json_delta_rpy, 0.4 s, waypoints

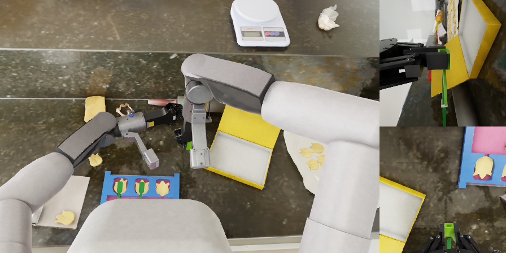R 441 -83 95, 0 0 -100, 0 100 0, 14. L 573 -86 86, 31 -95 0, 0 0 -100, 2. Camera -7 11 846, 56 -11 -82, -6 -99 9

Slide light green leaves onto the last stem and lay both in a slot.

{"right": {"position": {"x": 5.2, "y": 1.3, "z": -0.8}, "rotation": {"roll": 0.1, "pitch": -1.5, "yaw": 0.0}, "grip": 0.00}, "left": {"grip": 0.00}}
